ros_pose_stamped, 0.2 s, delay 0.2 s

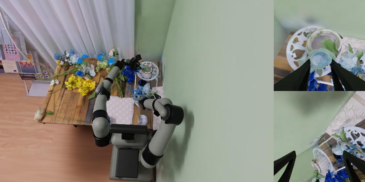R 313 -172 321, 56 -53 -64, -33 56 -76, 89. L 646 -35 296, 21 -75 -62, -96 -27 0, 37. Camera -160 -37 1362, 46 1 -89, 6 -100 2
right_pose: {position: {x: 0.3133, y: -0.1716, z: 0.3214}, orientation: {x: -0.279, y: 0.860, z: -0.375, w: 0.204}}
right_gripper: {position: 0.0894}
left_pose: {position: {x: 0.6462, y: -0.0348, z: 0.2956}, orientation: {x: 0.718, y: -0.545, z: 0.346, w: 0.262}}
left_gripper: {position: 0.0373}

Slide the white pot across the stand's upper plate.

right_gripper: {position: 0.0900}
left_pose: {position: {x: 0.6460, y: -0.0353, z: 0.2963}, orientation: {x: 0.716, y: -0.546, z: 0.347, w: 0.263}}
left_gripper: {position: 0.0243}
